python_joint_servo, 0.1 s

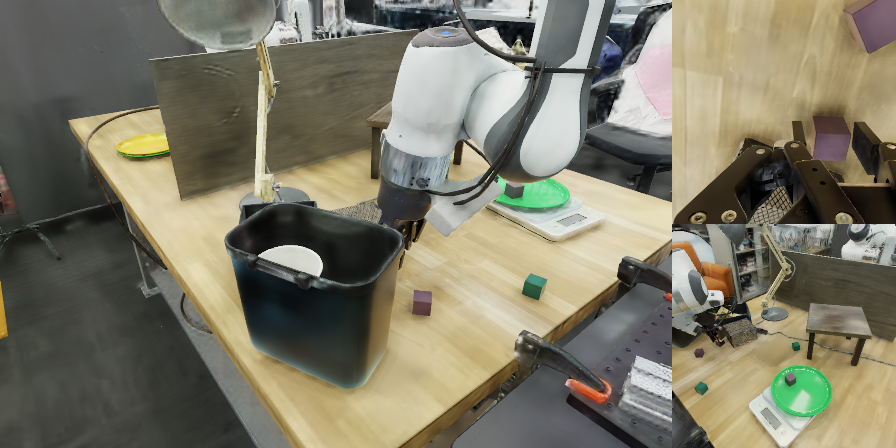R joints 18 26 -6 -145 -48 183 50, 429 162 29, 17 3 -99, -19 98 0, 40. Camera 24 560 428, 70 -52 -50, -60 -80 -2
arm.servo_j([0.319, 0.462, -0.097, -2.536, -0.846, 3.192, 0.873])
arm.gripper.move(0.040)

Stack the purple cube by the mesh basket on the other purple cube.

arm.servo_j([0.341, 0.502, -0.110, -2.499, -0.838, 3.196, 0.892])
